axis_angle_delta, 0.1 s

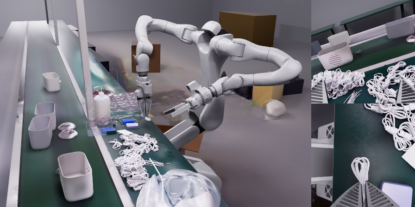R 395 -42 80, 0 14 -99, 100 1 0, 5. L 367 265 200, 93 1 -36, -10 -95 -30, 119. Camera 959 1686 819, -32 -88 -34, -94 34 0

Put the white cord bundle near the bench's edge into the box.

right position: -0.1 0.0 0.1; rotation: -0.73 0.68 -0.02 0.3; gripper: 0.0
